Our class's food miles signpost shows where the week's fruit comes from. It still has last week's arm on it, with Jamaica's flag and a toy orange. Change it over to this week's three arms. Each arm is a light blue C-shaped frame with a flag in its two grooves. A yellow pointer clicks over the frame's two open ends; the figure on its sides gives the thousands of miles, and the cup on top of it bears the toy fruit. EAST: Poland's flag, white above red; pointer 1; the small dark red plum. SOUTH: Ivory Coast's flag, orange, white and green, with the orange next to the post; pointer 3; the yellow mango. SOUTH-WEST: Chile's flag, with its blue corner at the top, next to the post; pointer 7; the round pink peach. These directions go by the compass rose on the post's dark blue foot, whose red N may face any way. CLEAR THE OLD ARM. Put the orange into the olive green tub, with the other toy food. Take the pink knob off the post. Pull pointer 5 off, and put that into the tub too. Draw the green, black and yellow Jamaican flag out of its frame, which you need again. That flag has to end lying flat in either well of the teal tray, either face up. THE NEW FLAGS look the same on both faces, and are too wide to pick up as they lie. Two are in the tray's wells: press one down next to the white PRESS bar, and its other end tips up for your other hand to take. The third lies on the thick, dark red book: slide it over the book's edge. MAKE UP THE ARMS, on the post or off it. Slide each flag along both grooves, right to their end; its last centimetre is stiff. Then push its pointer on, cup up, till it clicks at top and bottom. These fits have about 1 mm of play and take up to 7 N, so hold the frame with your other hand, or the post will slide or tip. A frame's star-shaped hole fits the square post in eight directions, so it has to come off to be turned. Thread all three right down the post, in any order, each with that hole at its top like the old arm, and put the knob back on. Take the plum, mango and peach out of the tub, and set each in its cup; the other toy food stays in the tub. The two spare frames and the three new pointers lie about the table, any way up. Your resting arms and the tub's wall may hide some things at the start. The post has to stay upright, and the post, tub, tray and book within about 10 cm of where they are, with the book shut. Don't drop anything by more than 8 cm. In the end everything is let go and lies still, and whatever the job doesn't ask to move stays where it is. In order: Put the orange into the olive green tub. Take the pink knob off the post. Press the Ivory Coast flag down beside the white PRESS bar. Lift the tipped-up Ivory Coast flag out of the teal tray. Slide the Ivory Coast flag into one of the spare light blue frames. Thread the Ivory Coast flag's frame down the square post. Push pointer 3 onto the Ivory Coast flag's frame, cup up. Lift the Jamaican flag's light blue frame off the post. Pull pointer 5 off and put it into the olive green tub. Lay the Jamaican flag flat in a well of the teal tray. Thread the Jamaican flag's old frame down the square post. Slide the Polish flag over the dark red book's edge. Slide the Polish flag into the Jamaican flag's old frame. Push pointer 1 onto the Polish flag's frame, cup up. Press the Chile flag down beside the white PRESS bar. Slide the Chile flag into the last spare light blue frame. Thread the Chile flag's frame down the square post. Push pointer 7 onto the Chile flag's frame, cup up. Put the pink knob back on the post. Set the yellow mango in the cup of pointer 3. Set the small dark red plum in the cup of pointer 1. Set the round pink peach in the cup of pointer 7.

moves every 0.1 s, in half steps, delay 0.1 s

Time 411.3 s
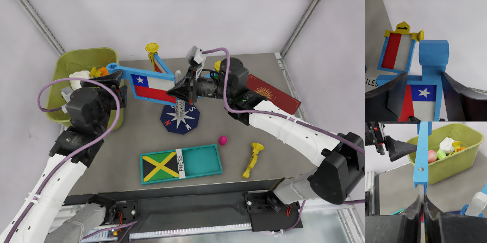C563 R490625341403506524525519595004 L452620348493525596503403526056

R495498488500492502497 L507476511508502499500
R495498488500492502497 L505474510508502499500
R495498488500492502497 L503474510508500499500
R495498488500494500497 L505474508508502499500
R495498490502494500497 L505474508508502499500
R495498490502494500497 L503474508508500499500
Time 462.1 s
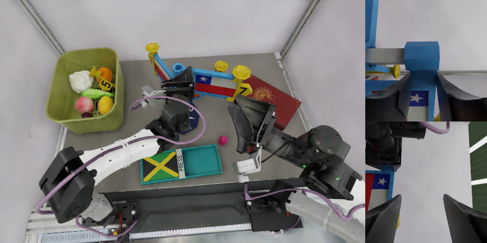C563 R531604311412492547500401483070 L505625357492501600502400501038

L498514502
L498512502
L498510502
L498512502
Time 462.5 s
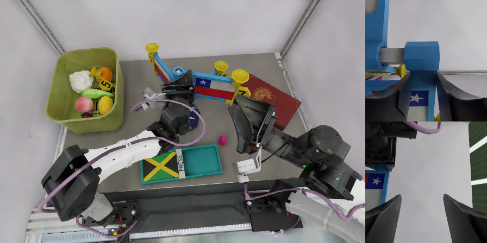C563 R531604311412492547500401483070 L505629357492501600503400502038

L498512502
L498512502
L498512504
L498512504
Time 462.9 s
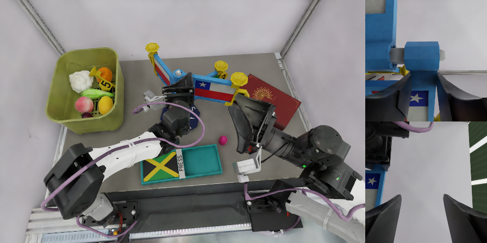C563 R531604311412492547500401483070 L505632357492501600503400502038

L498512504
L496506502
L496506502
L496506504
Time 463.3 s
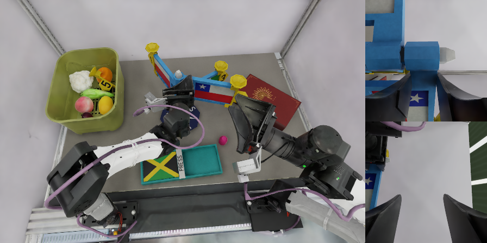C563 R531604311412492547500401483070 L505635357492501600503400502038

L498510504
L498508504
L498504504
L496502504
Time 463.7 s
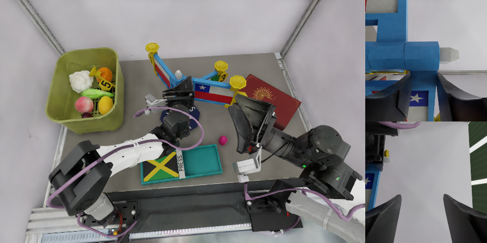C563 R531604311412492547500401483070 L505636357492500600502400501038

L496502504
L496502504
L498502504
L498502504
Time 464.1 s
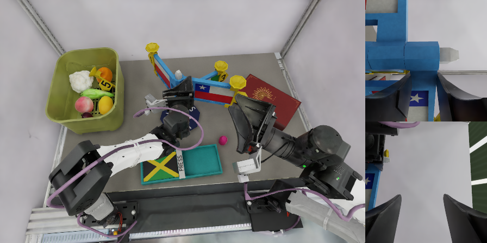C563 R531604311412492547500401483070 L505636357492500600501400500038

hold
R500500500500500500488 L498502502498500502517
R500500500500500500488 L500502500498500502517
R500500500500500500492 L502502500498500502516
L502504500
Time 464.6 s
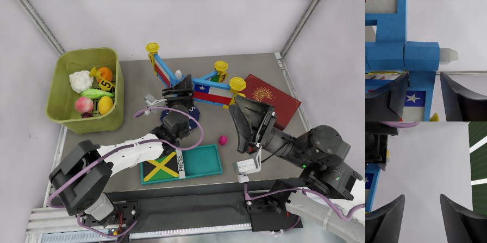C563 R531604311412492547500401483058 L505635357492500600500400500054

L500504500
hold
L502504500
R498502498 L497504488498498504500
L494502473498494504500
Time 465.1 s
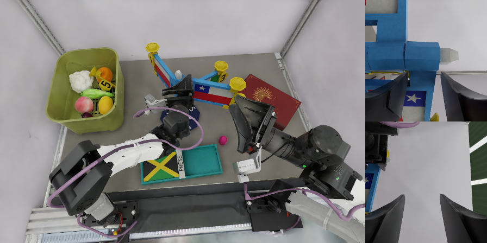C563 R531604311412492547500401483058 L505636357492500600501400501054

R496506498496498498500 L498512450495496512500
R496512498494496498500 L504524424493500519500
R496526506490496493500 L500528422487504535500
R493542510485496491500 L493528433487504545500
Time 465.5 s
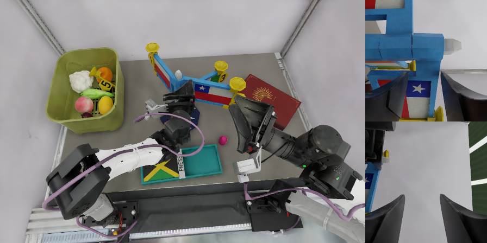C563 R531604310412492546500401483058 L507638351493502600505400503054

R493556516479498486500 L475528456484502555500
R491564515475496486500 L466534469483500561500
R493570516471496486500 L462542473481500565500
R495570516469496486500 L460546475479500567500
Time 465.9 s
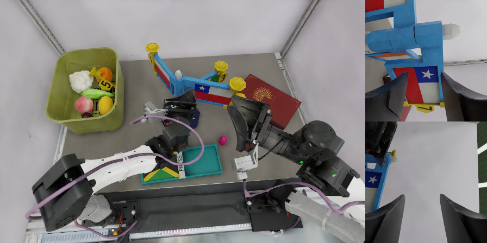C563 R531609314412500547494401489058 L505640345496508600527404509054

R495572512467496485500 L455548479479502569500
R495574510467494487500 L451544480479502569500
R499572508465496487500 L445542484479502567500
R501572508465496489500 L443540486477504566500
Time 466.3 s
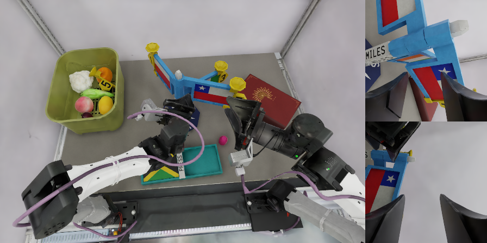C563 R531617317412511547488401501058 L501644342495515599552416515054

R502576506463496489500 L434538491477502566500
R502578504461494489500 L432534495477502566500
R504582500457494491500 L430526499477504564500
R506584498455494491500 L430518501477504562500
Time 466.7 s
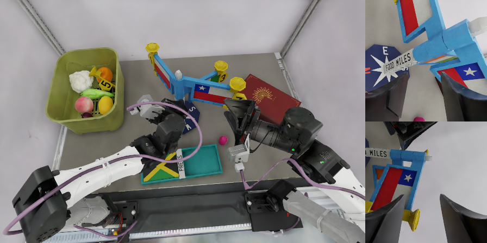C563 R531625320413521545483402513058 L494649342491523597571433522054

R508588495450496492500 L425508508476504558500
R509592491446496494500 L423500514476504556500
R511598487442498496500 L416496524476504552500
R515602485438498495500 L412496527476502550500
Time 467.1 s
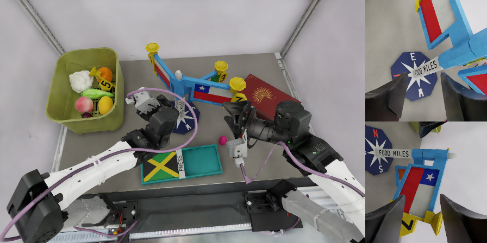C563 R534637323415535540479408534058 L482653344484533593587460529054

R509580481450498498500 L436494519483504537500
R512580477450498498500 L438488521484502531500
R512578473448498500500 L436488527484502529500
R514568473454498501500 L444484526486502523500
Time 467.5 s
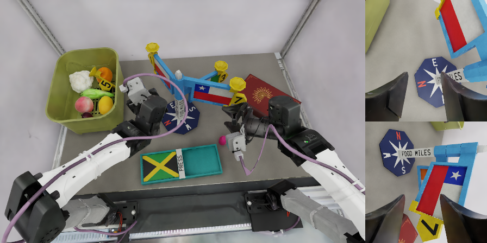C563 R535646325417543534477417551058 L472655348479538590592476532054

R514574471450500502500 L433486533486500523500
R515574467448500504500 L433494531484500525500
R513564467452500504500 L444496530484500521500
R515570465447502506500 L433492531484500521500
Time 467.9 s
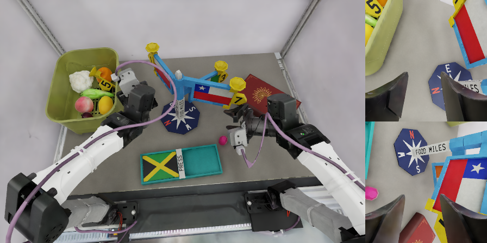C563 R539654327418549528480428566058 L460653353473543586593487535054

R515570461445504508500 L429488531485502519500
R515562461449504506500 L438486527489502517500
R517566459447504508500 L430484527489502517500
R517568455445504510500 L432486525487504517500
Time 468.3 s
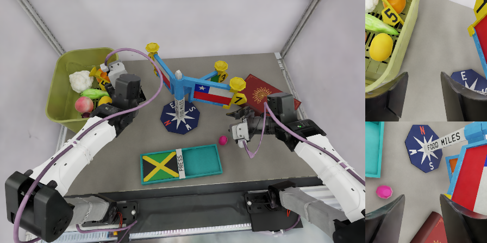C563 R542660327418552523484439578058 L449653357469547583592495538054

R515560457449504510500 L440486524487504515500
R515562455447506514500 L430484523487504515500
R515560455447508516500 L426486521485508515500
R513554455451506516500 L437488517487508513500
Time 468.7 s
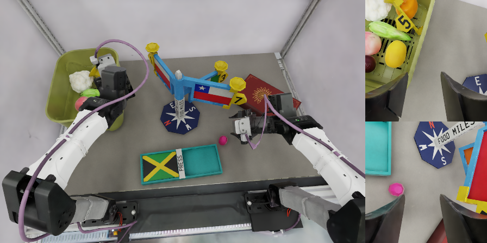C563 R546666328418553520489451586058 L440652360467550580593501537054

R513556457450508518500 L429496517483510511500
R513554459450508520500 L431504515481514511500
R511548459456508521500 L443504514481514509500
R513550463458508521500 L437518509479514506500
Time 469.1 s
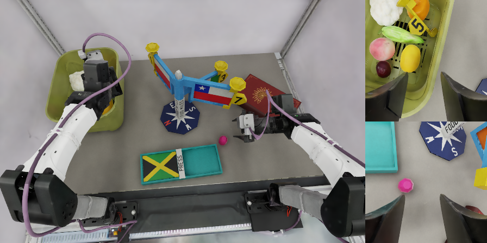C563 R551674329416552517499467595058 L426652362467557576593508535054

R513550463460510525500 L439528507476518504500
R513548467462510525500 L441532506478518502500
R510554469466508528500 L446548504474520498500
R504548474474506528500 L458558501472524494500
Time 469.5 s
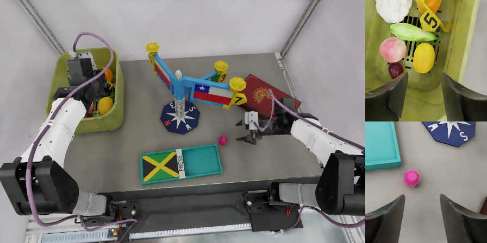C563 R556682329414549517509482598058 L416658361470566569595512529054

R498536476480502527500 L476548502476524494500
R490532475484500525500 L486550501479524492500
R482524475486498525500 L498546500481522491500
R480522472486498525500 L500542502485520491500
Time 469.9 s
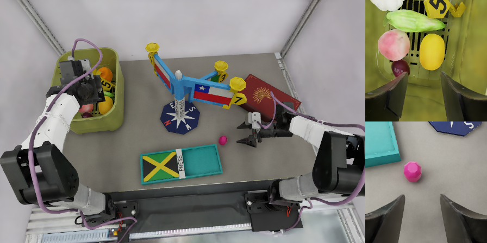C563 R558688330412545516512488599058 L412667360479575563597510521054

R482516471486498521500 L498530504488516493500
R482510471489498519500 L500524502490514495500
R480506470491498519500 L502516504494512496500
R478506468489498519500 L504514506494512496500
